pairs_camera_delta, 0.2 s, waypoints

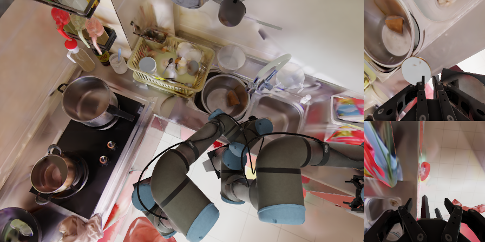R 738 323 894, -4 27 96, -31 91 -27, 88. L 269 71 1120, -22 15 96, 47 88 -3, 24. Camera 1171, 0 -26 -97

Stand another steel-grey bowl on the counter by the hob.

R: position x=+0 y=+0 z=+0 | L: position x=-37 y=-39 z=-29 rotation rx=+1.4 ry=+1.3 rz=-1.1 grip=+1
